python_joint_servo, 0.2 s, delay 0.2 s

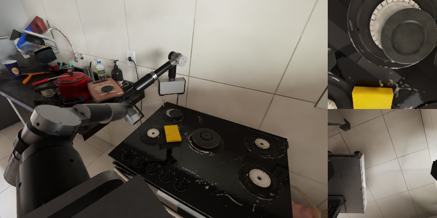R joints 137 -66 -90 -107 36 150 15, 463 -416 104, 4 1 -100, 1 -100 -1, 82. L joints -140 -55 110 -72 -39 113 -66, 664 674 107, 2 5 -100, 88 -47 0, 82. Torso joints 553. Base. Head 51 34. Camera 112 57 623, 52 64 -56, 78 -63 1
right.servo_j([2.394, -1.155, -1.575, -1.869, 0.633, 2.610, 0.256])
right.gripper.move(0.082)
left.servo_j([-2.450, -0.955, 1.922, -1.248, -0.678, 1.967, -1.156])
left.gripper.move(0.082)
torso.move(0.553)
base.move(0.000, 0.000, 0.000)
head.move(0.890, 0.593)

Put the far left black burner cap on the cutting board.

left.servo_j([-2.446, -1.044, 1.947, -1.182, -0.619, 1.906, -1.284])
base.move(0.000, 0.000, -0.004)
head.move(0.888, 0.592)
